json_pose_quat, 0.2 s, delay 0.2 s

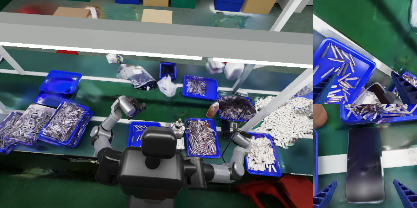R 408 -615 46, 61 -5 -79, -8 -100 0, 103. L 443 128 229, 36 -20 -91, 56 -73 38, 103. Camera -183 -10 1378, 53 1 -85, 6 -100 3
{"right": {"position": [0.408, -0.615, 0.046], "rotation": [0.013, 0.945, -0.040, 0.323], "gripper": 0.103}, "left": {"position": [0.443, 0.128, 0.229], "rotation": [0.157, 0.920, 0.330, 0.139], "gripper": 0.103}}

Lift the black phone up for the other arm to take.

{"right": {"position": [0.408, -0.615, 0.026], "rotation": [0.013, 0.945, -0.042, 0.323]}, "left": {"position": [0.461, 0.080, 0.233], "rotation": [0.173, 0.878, 0.445, 0.033]}}
